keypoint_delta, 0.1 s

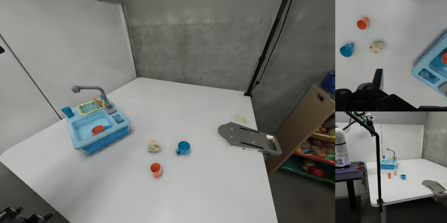R -294 31 201, 18 96 19, -96 12 25, 88. Camera 503, -2 58 81, 100 3 0

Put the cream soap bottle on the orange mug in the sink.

R527536527495504478505499507
